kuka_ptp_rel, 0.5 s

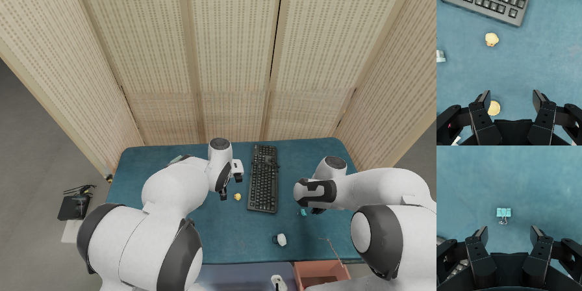R joints 1 -3 -7 -155 -1 153 23, 410 -299 119, 2 0 -100, -96 -27 -1, 59. L joints -4 -5 -15 -144 -1 139 16, 436 102 187, 2 1 -100, -98 -18 -2, 59. Camera -76 73 1077, 66 4 -75, 3 -100 -3

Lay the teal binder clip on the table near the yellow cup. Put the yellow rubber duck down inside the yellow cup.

R: PTP_REL {A1 -0.48, A2 5.41, A3 0.87, A4 0.72, A5 1.28, A6 4.66, A7 -2.10}
L: PTP_REL {A1 -5.94, A2 18.82, A3 2.88, A4 10.87, A5 8.39, A6 7.09, A7 -14.22}
L: GRIP(59.0)
